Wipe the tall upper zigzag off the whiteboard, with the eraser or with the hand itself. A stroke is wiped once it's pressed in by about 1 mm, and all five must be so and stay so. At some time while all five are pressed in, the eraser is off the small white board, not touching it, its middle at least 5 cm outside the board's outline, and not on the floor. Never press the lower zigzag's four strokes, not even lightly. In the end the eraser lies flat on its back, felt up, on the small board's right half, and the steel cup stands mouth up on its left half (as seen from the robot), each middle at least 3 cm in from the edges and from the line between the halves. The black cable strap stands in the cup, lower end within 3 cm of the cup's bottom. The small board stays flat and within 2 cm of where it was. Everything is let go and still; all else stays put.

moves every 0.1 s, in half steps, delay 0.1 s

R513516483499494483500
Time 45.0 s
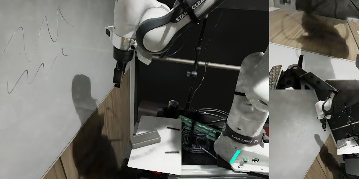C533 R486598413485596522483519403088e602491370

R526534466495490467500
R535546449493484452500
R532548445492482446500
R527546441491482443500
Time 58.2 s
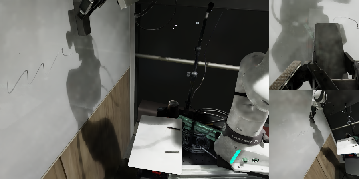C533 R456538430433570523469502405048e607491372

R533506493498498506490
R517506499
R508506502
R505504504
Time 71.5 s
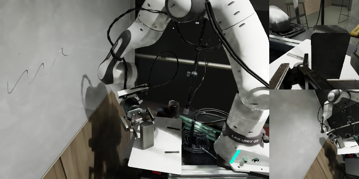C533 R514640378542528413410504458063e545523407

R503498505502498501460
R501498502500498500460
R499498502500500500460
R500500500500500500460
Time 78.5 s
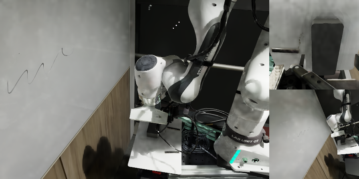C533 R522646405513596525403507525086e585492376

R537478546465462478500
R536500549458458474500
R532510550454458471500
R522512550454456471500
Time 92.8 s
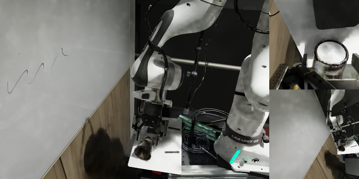C533 R513650376484586451593496463077e576494379

R501504502
R499504502
R499504502
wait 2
R499502498515500492500
R498502493530498488500
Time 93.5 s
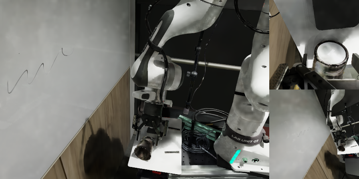C533 R513651376485587453592495462077e576494378

R496500486542496483500
R496496478547496482500
R497492481549496480500
R500492484549498482500
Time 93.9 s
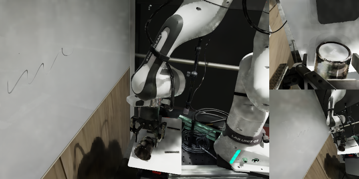C533 R512651374496596474593494463077e577494375

R501494490550500483500
R504496493550500483500
R505498497551502481500
R504498499554502478500
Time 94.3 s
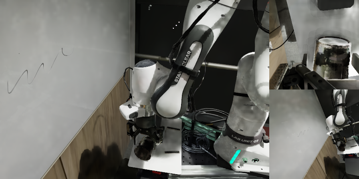C533 R512651372503600495593495464077e578493372

R505498504556502476500
R497498510557502474500
R490500512557502474500
R490504514555502474500
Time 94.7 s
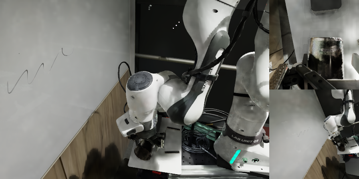C533 R514649371512597522593497464077e576494371

R490508514553502473500
R490510514554502471500
R490510514554500471500
R488512513556500472500
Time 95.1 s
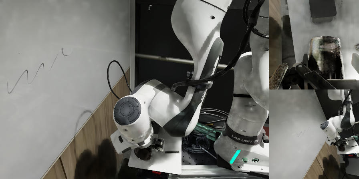C533 R514648372522584549593497464077e566498367

R488512513556500472500
R490514512556500472500
R490516512557502472500
R490518512557502472500
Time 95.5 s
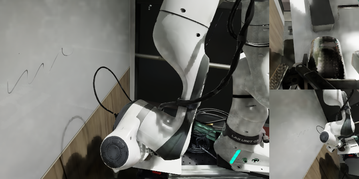C533 R514648373529566570593497464077e554506363

R490518512543502479500
R488516513527502485500
R489510518515504490500
R490500522511504491500
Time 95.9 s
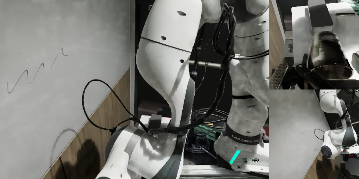C533 R514651371532553578593496464077e544514358

R492494521510504493500
R495494519510502493500
R498498514506502493500
R500502508504500495500
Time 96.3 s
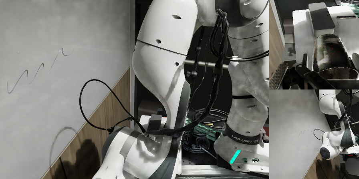C533 R513650374534550580592497462077e543515358

R499502504
hold
hold
hold
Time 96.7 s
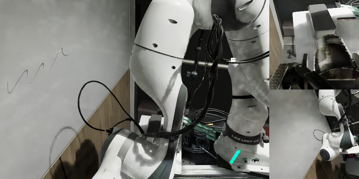C533 R513651374535548580592495462077e541516357

hold
hold
hold
R502498501500500500460
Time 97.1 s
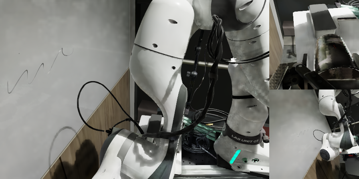C533 R513651374535548580593495462077e541517357

R502498501500500500460
R502498501500500500460
R502498501500500500460
R502498501500500500460
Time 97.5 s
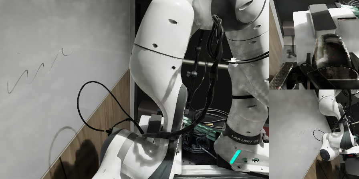C533 R513651374535548580593495462066e542516357

R502498501500500500460
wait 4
R502476501484500506490
R500454500470502512490
R502452499456502517490
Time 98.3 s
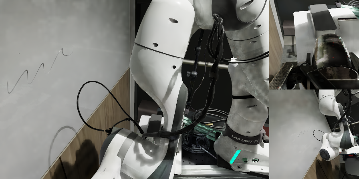C533 R511649374534551579593495463066e545513359

R511456499447502519490
R518470497443500519490
R522484496443498519490
R522492494443498519490
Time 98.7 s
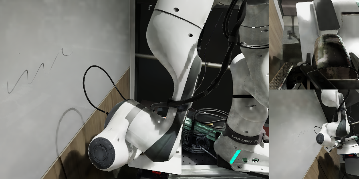C533 R510645374530570565593493465066e556504364

R521494491445498520490
R519494491445498520490
R515494492445498520490
R512494493445498520490
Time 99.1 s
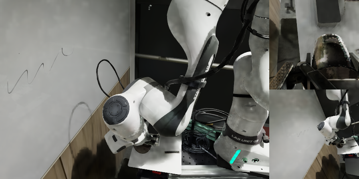C533 R512645373522588541595490469066e571496369

R509492496446498522490
R507492498446498522490
R504490499448498523490
R502490501450498523490
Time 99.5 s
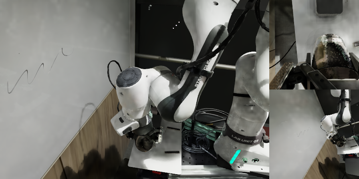C533 R513645372515598514596489473066e580493371

R499490502450498523490
R499492502450498523490
R498492501452500524490
R496496501452500522490
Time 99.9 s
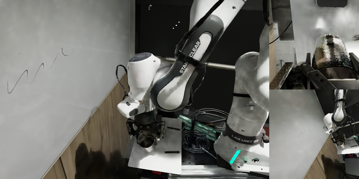C533 R513644371507599486597490478066e585492372

R493500502454500523490
R495510503464502517490
R498518501475502510490
R496524499482502505490
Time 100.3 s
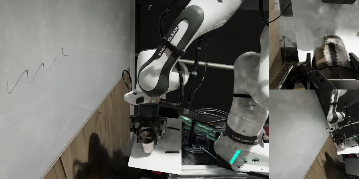C533 R513644371498595468598495480066e586492374

R494526498485502502490
R490526499487504503490
R487524503487504503490
R484522504487504501490
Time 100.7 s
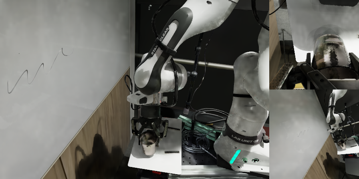C533 R514647370496592460598496481066e582493375

R484518506492506500490
R483512508494506500490
R486508506496506501490
R488506507496506499490
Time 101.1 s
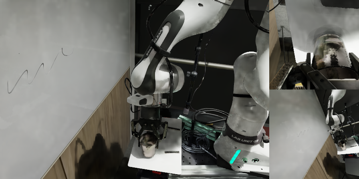C533 R514649370496591458598495481066e579493375

R488504507496506499490
R488504507498506499490
R490504507
R494504507
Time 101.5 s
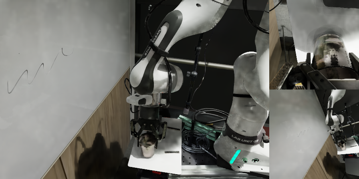C533 R513649370496590457598495480066e578494376

R496502505
hold
hold
hold
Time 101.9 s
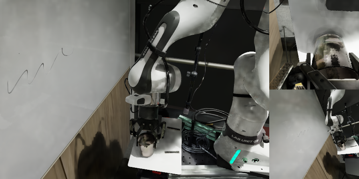C533 R512650371495590457598495479066e576494376

hold
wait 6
R502498499500500500522
R502498499500500500522
R502498499500500500522
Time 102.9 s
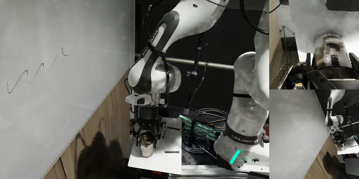C533 R512650371495590457598495479073e576494376

R502498499500500500514
R502498499500500500505
hold
hold
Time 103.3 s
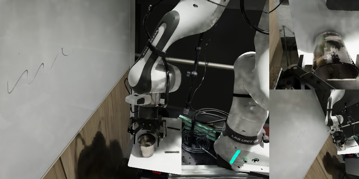C533 R512649371495590457598495479088e577494376

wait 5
R505460520
R506418539
R515394558
R525384567
R562422569499506496486
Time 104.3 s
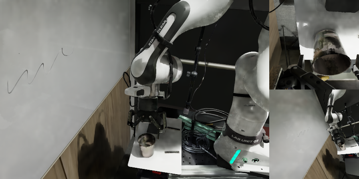C533 R513638377496590456598495481088e588492376

R593464567501508490486
R618504568502510484477
R629528567501510482488
R629536567501508482477
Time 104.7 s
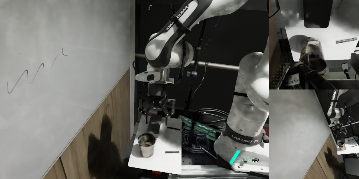C533 R528635388500590457597490478063e600491376

R629538567501508482487
R626538568501506482476
R626538570500506484486
R613534565500504485476
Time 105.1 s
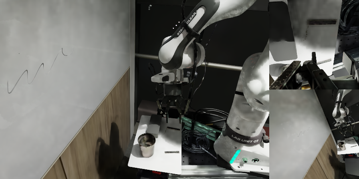C533 R547641398506590457594481473041e603491377

R602532559499504487485
R578528547499502489488
R562524540498500491500
R538518529500498494500
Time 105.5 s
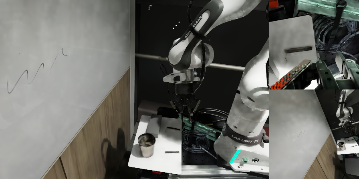C533 R560645404509590457592476470026e603491378

R523512521
R512508518
R506506516
R505506518
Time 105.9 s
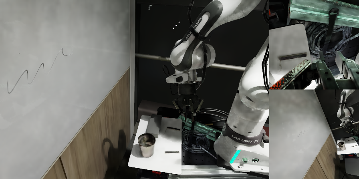C533 R562645405510589456592475470026e602491379

R506506516
R504506516
R500504515
R497504512
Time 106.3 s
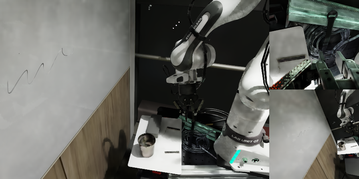C533 R564646406511589456592474471026e602491380

R496502507
R497502503
hold
hold
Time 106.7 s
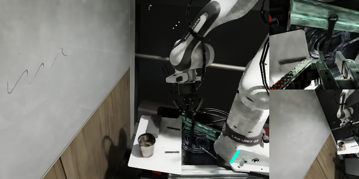C533 R563646407512589457592474471026e600491380

hold
hold
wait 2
R511522497
R524544494
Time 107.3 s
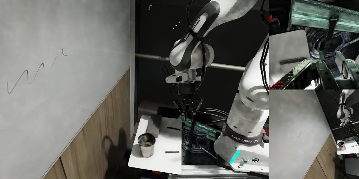C533 R563646407512590457592474471026e599491382

R530560488
R530566481498498499500
R521558477
R515550477
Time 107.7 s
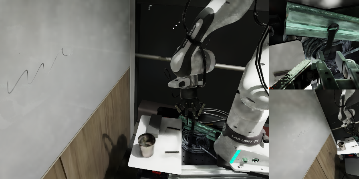C533 R567654406512590458593475472026e593492386

R508538479
R505530483
R502522484
R500516485
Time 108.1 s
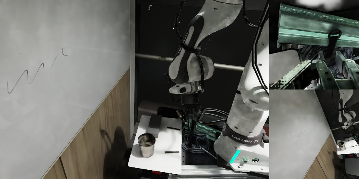C533 R569659405513590458593474473026e586494389

R497510487
R497508489
R495506488
R495504488
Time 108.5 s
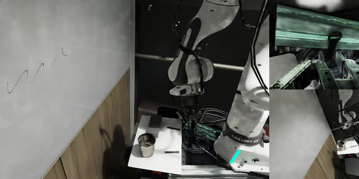C533 R569660405513590458593474473026e584494390

R495504488499502502474
R494502490499502502474
R496502491500502500477
R500502494500502500488
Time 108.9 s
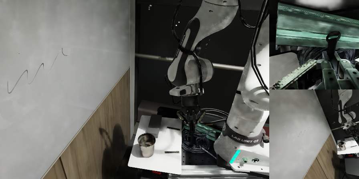C533 R568660404512590457593474472011e584494390

R502502494500502500488
R502502494500502500488
R504502495
R504502495
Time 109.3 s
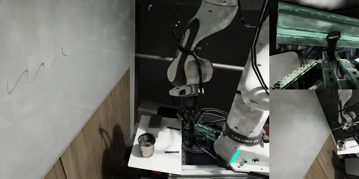C533 R568660404512590457592474472011e584494390

R504502495
R504500495
R488458507
R472414519
R446380514506496502490
R425356510511494505490
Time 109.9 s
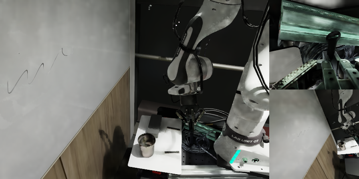C533 R565655405514590458593473475011e591493386

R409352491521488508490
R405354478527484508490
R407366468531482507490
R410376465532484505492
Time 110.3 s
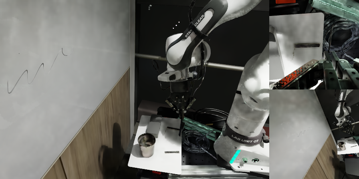C533 R549637404512594469596481480000e609492373

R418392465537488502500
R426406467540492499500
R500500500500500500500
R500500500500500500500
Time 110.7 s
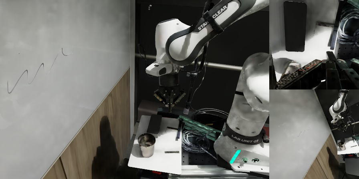C533 R536625397510598485598488486000e619493365

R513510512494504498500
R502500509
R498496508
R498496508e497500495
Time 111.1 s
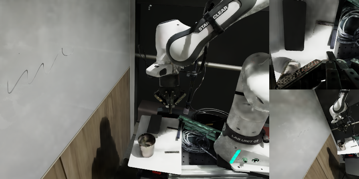C533 R538627398510598482598487485000e619493365

R498496508e497500495
R500504500516500494514
R502512494530500488506
R505520489542502483509
R510526486550502478500
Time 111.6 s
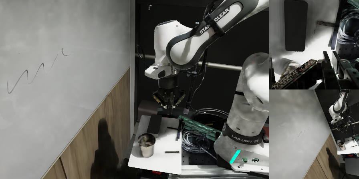C533 R537627397513599489598486485009e618493364

R514528487553504480511
R511528489553504480506
R511528491553504480511
R508528492553504481505
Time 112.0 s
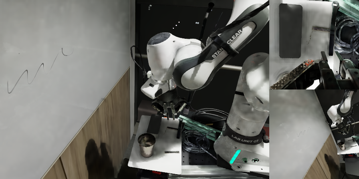C533 R539631392524596516596479480020e613493360

R512536495552506485508
R516542496553506490500
R523556498551506497500
R527560499545504502500
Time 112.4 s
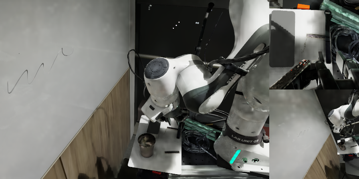C533 R543637391530586541594479474028e603492358

R527560499536504506500
R524556503527504508500
R519548505519504507500
R513538506513506506500
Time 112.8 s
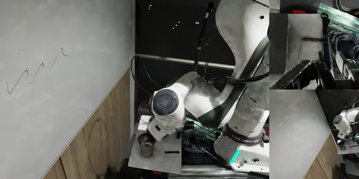C533 R547645390529579554595485472028e591492361

R508532508509506505500
R502526509507504504500
R495522509505502505500
R492516506503502505500
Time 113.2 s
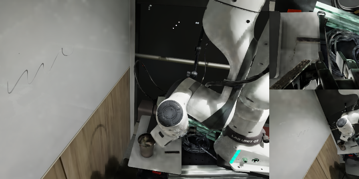C533 R550650391529577556595486471028e583492366

R490514507503502505500
R489514509503502505500
R489512511505502505500
R490512512503504505500
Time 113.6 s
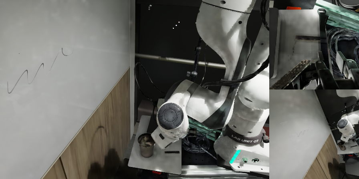C533 R550652391529578556595486471028e580493369

R490508512503504505500
R490506512503504503500
R489502511505502504500
R488502513505502505500
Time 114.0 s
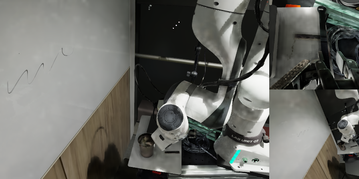C533 R550653391529578555594485471028e577494371

R489500516505502504472
R489498516505502504472
R492498514505502504476
R495498511504502501486
